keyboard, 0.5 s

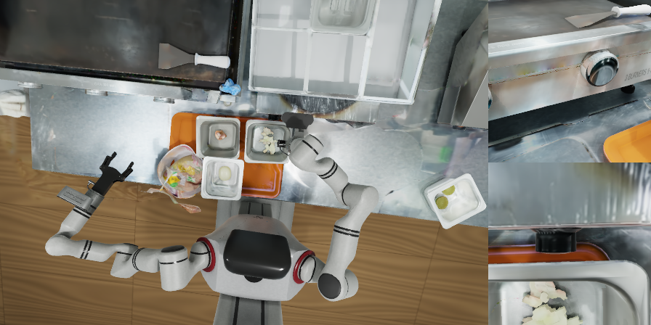R 98 1066 -129, -8 99 -6, 99 7 -7, 3. L -496 956 -183, 40 58 71, 87 0 -49, 63. Camera 1169, -6 98 -19, 100 6 0

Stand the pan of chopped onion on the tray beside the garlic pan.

R> a6 f4 w1 x3
